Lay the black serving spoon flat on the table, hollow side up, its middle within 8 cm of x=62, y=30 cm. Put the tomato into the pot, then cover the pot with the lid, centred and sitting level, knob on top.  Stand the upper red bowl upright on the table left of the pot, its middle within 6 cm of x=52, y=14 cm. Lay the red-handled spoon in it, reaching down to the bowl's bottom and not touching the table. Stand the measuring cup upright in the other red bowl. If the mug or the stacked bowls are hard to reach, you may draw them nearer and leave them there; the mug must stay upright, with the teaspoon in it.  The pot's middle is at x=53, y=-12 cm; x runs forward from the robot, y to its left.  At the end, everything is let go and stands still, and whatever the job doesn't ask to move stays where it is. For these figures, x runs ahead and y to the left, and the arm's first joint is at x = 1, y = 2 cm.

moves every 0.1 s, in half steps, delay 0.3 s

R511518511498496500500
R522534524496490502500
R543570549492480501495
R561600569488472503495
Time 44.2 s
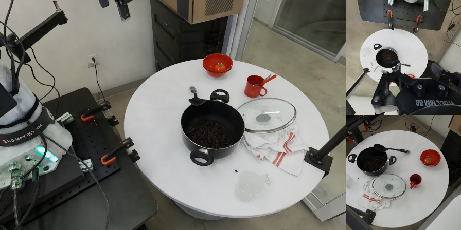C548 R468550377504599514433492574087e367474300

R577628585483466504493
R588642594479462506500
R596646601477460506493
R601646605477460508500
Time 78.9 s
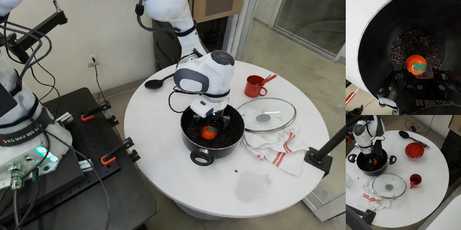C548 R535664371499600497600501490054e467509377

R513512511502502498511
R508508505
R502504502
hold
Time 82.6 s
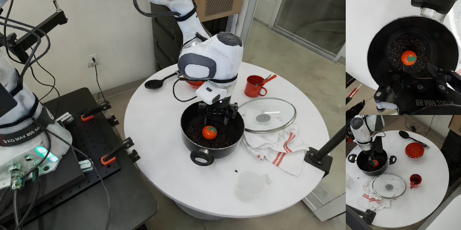C548 R540649374501600498599499489072e463499375

R610464468552582542481
R628498473560586537490
R634524484565586531500
R635546494568586525500
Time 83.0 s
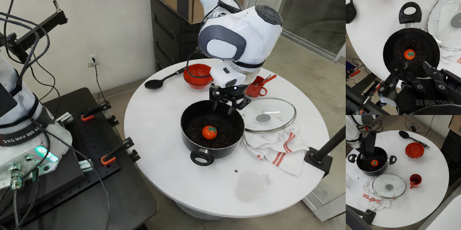C548 R545629370486598515591519463045e463490366

R637558501570584522500
R639566501573584512500
R643568499574586506500
R633566496568578499500
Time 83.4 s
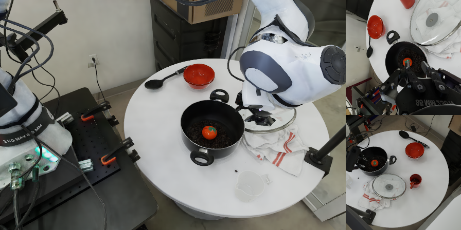C548 R560628363487585550562547437040e476498350

R623562493563570495500
R601548497549554493500
R582534501535540492500
R562520505523522490500
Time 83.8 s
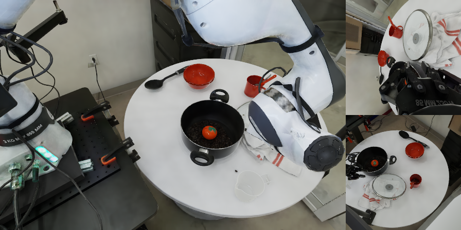C548 R576637361512564576531570436040e485512336

R548510507513512491500
R538504506509508491500
R534504504507506491500
R530506501507506493500
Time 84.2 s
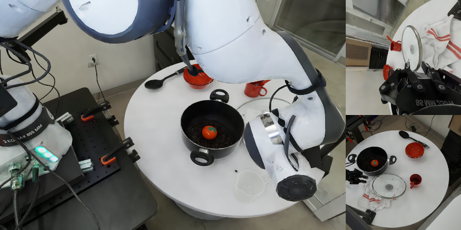C548 R584642360527552581519580443040e487521330

R526508501507506493500
R520510498505504494500
R514510498503504494500
R508506497
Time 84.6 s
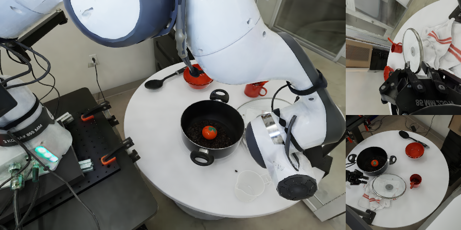C548 R586641361528550582520580444040e488522329

R504502500
hold
hold
hold
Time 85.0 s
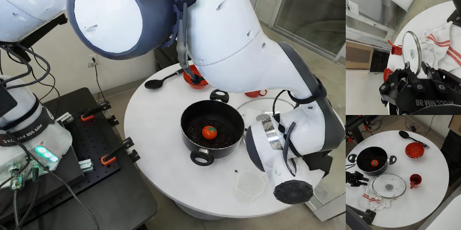C548 R588643360531547582520581445040e488525328

hold
hold
R496498500
R496498500
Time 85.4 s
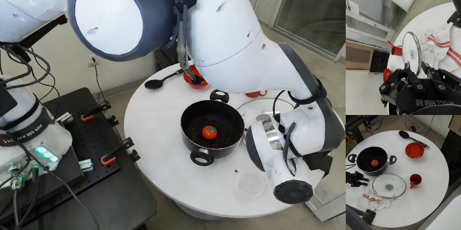C548 R588643360532547582521581445040e488525328

R496498500
R496498502
R496498502
R496498502
R496498500
R496498500
R496498498
R496498498
R496498498
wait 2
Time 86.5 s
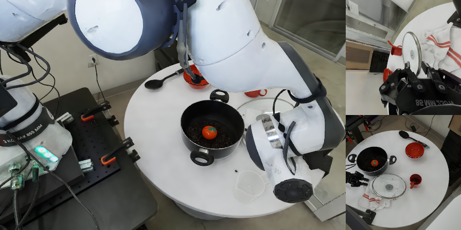C548 R588643361532548582521581445040e488525328

hold
hold
hold
R499524508
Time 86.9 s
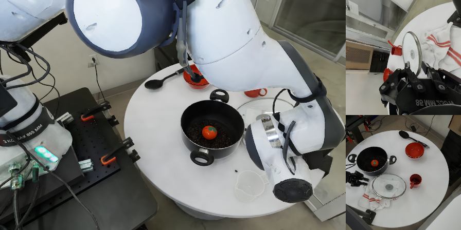C548 R588642360532548582521581445040e488525328

R496546518500498498500
R499566530
R504580539
R519574548
R531564552
R537548548503502494500
R538538540503502494500
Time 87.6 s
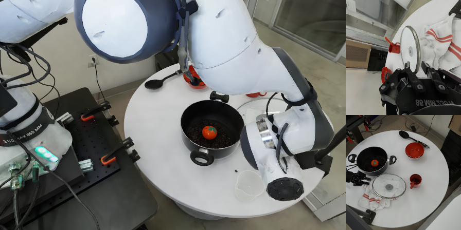C548 R585649364530549582521580444040e488528330

R533526526503502494500
R531518513504502496500
R525512507504504496500
R524510503504504498500
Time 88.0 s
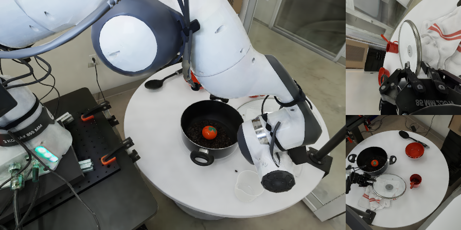C548 R586655370529550582522580444040e489534332

R520510502506504499500
R520510502506504499500
R518510502506504499461
R516506502504504498461
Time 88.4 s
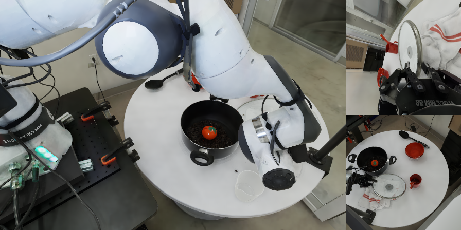C548 R588656371530550582523579443040e489536333

R512500501504502500464
R508496501502502500474
R504494500500500500484
R502494500500500500486
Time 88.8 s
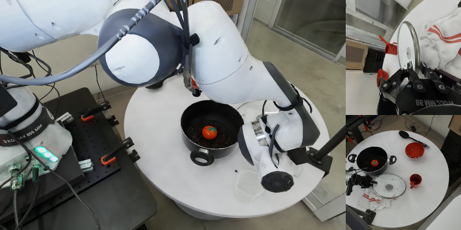C548 R589658371531548582523580445022e489539332

R500494500500500500486
R500494502500500500486
R500494502
R500494500
R500494500
R498494500
R498494500
R498496500
R498496500
R498496500
R496498500
R496500498
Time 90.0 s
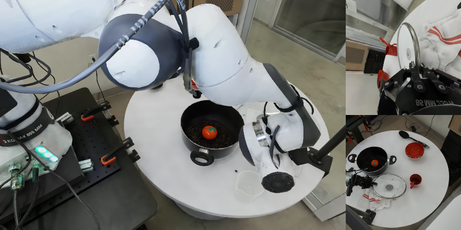C548 R590658371532547582522581445015e489540332

R496500498
R496500498
R496500498
R494500497
R496500498
R496500500
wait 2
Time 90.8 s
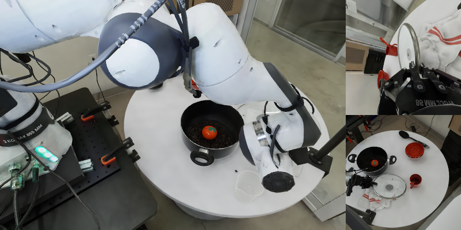C548 R590657371532547582522581445015e489539332

hold
hold
R504478498
R510456497
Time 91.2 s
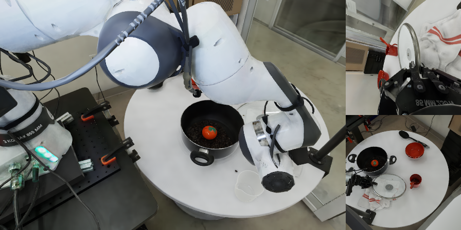C548 R590657371532548582522581445015e489538332

R517428496498498502490
R523402496496498504490
R519370506487498513490
R513348513476496522490
R501324526460496534490
R490308537449496543490
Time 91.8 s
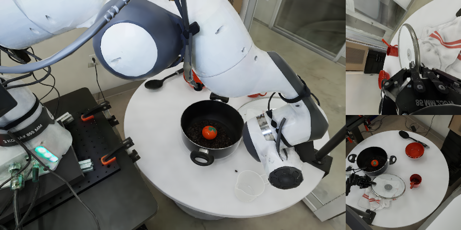C548 R592651370531550581522579443015e489533332

R483300544441492544490
R481298548437490542490
R479324550437476527490
R478352552438460513490
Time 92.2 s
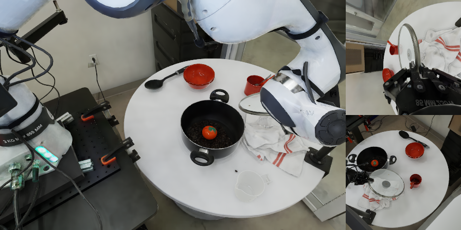C548 R593628371518570569513568428015e485515340

R488390553444444498490
R496418554449434488490
R500438556454426483490
R502446559458420479490
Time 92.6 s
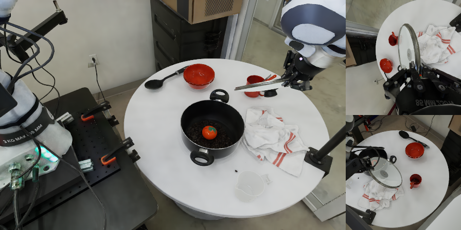C548 R589602378499590543518542411015e477501352

R500448558460414476490
R498448558463412474490e463492564
R486446553467410472490e445468561
R481446548471410469490
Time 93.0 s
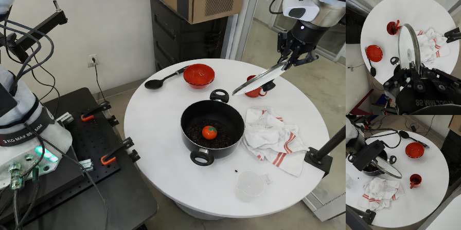C548 R587594385496598519552518417015e473500359

R462450538477408467490
R444452530483408470490
R424456518489406471490
R410456511495406473490
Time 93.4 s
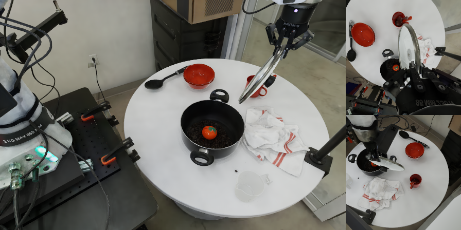C548 R585590392505600502585497447015e467496367

R399460503499404474490
R391460502503404474490
R389462502507404475490
R391460500511404475490
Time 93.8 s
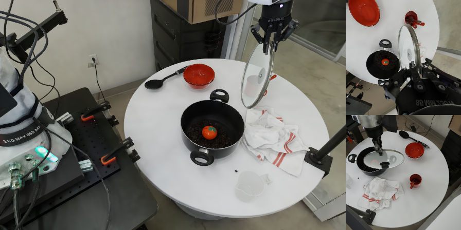C548 R577588395519598501598481491015e456484368

R402460498515404475490
R420458493519410476490
R451458491516434480490
R465460488516438480490
